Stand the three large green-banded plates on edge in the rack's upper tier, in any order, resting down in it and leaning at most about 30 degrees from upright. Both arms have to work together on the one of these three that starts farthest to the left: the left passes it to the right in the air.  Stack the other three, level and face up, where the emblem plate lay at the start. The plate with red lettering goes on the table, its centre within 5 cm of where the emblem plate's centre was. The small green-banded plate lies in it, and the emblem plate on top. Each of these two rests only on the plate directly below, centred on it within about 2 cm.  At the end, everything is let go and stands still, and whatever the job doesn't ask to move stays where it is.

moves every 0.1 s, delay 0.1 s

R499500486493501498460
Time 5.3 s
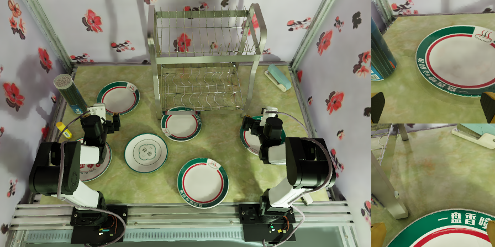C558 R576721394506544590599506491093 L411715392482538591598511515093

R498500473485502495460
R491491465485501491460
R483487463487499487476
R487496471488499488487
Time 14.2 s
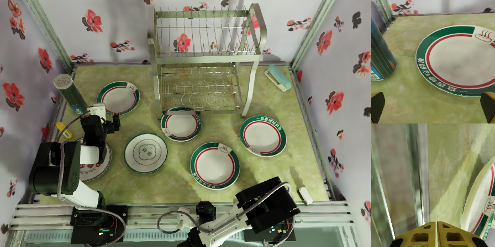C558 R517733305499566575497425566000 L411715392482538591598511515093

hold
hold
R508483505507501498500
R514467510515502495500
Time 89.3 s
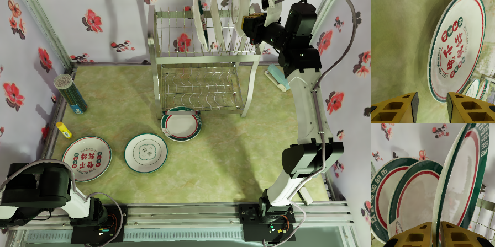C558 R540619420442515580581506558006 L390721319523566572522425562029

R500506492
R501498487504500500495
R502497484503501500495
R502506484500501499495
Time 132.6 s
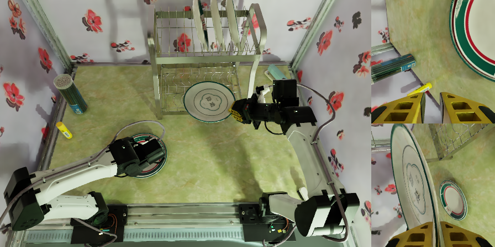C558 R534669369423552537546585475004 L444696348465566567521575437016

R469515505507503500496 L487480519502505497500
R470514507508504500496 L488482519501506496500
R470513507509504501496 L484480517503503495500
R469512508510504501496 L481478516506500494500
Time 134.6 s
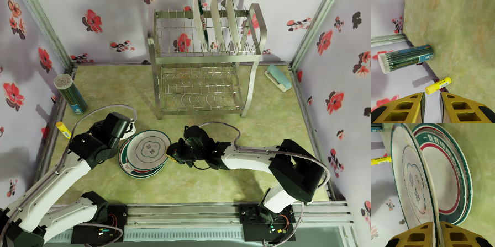C558 R480713346423561519558579479004 L427684358465563569527577443016

R485497515508507505496
R486499512507506504496
R488498512507506504496
R489494513508506504496
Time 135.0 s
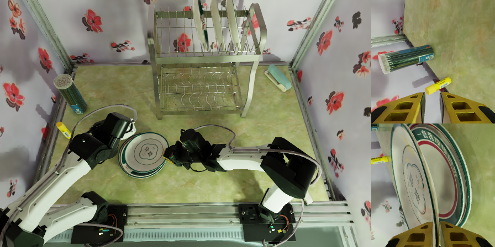C558 R477717345424562519559578479004 L427684358465563569527577443016

R489492514508506505496
R489492515508506505496
R489494514507506505496
R489494514507506504496
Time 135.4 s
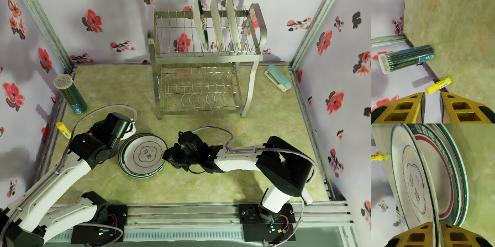C558 R476719344424563518560578479004 L427684358465563569527577443016

R490491515508506505496
R491488516508506505496
R491485517508506506496
R491485517508506506496
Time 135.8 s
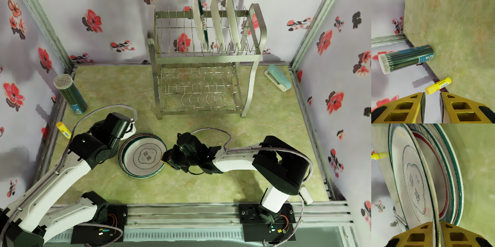C558 R476721343425564517561577479004 L427684358465563569527577443016

R491485517508507506496
R491485518509507506496
R492486516508506505496
R493488513506505504496
R495490509504503504496
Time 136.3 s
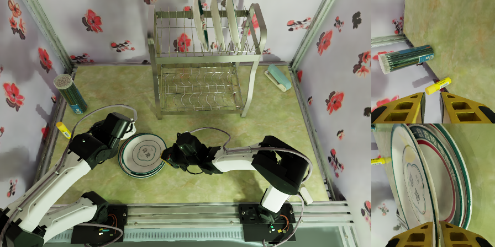C558 R475720346424561522558579480004 L427684358465563569527577443016

R497494505503502503496
R499498502
hold
R501503498
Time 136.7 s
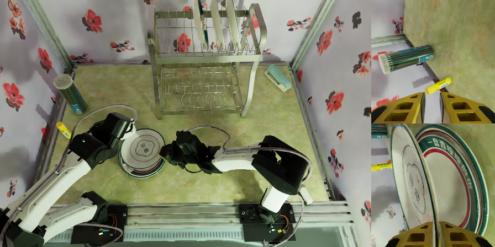C558 R473717348423558526555582482004 L427684358465563569527577443016

R502503497
R502503498
R502503498
R502503498
R502503499
R502503499
R502503499
R502503498
R502503499
R502503499
R502502499
R501502499
hold
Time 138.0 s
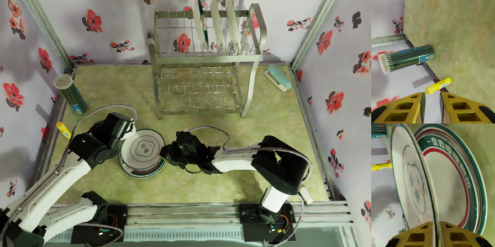C558 R473717348423558526555582482004 L427684358465563569527577443016

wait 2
R499504499500500499496
R497507498501500498496
R495510496
R494511495
R495510497501499499496
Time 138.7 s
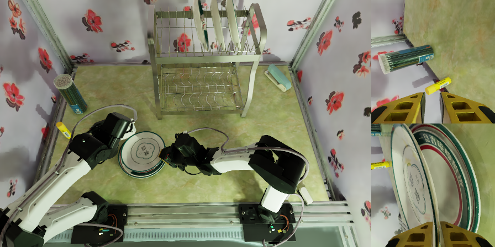C558 R473720347424560525557580481004 L427684358465563569527577443016

R496509499
R498507501
R499507500501500500496
R499504500
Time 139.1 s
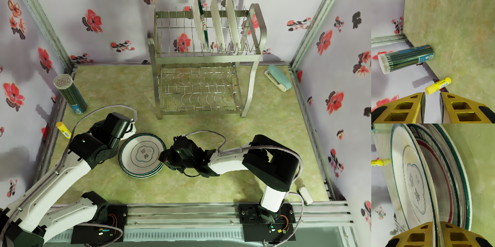C558 R472724345425561524558579482004 L427684358465563569527577443016

R499503500
R500503500501500499514
R500503500501500499512
R500503500501500499509
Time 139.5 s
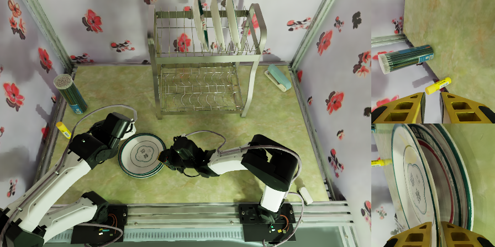C558 R472724346424560525557580482011 L427684358465563569527577443016

R502506499
R502506499
R502505499
R502504499
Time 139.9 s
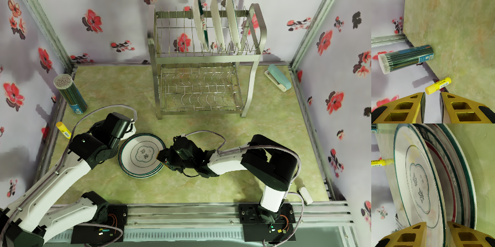C558 R472724346424560525557580483016 L427684358465563569527577443016

R502504499
R504503499
R506502498
R508501497
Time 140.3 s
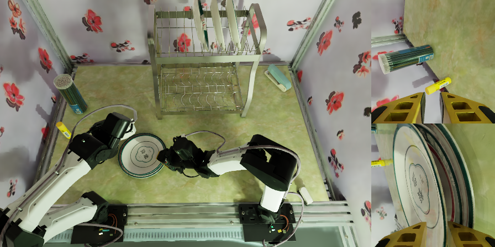C558 R472724345424560525557580483016 L427684358465563569527577443016

R510499497
R513497496
R517497495
R527497489497499495514
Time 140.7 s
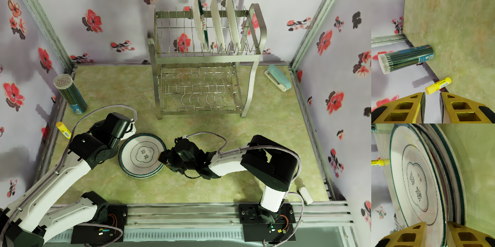C558 R473725345424560525557580483016 L427684358465563569527577443016

R534497485496499492514
R539485484495499491507
R544480484494499490500
R541465488497500495500
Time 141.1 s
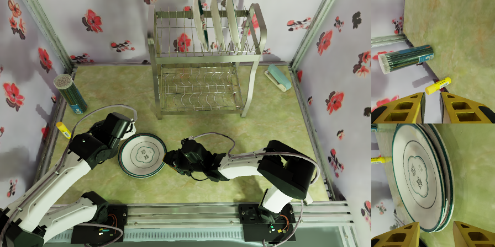C558 R480719342424560526558580483029 L427684358465563569527577443016

R537456489499500500500
R528475489498499498500
R521497490496498495500
R515516491493498492500
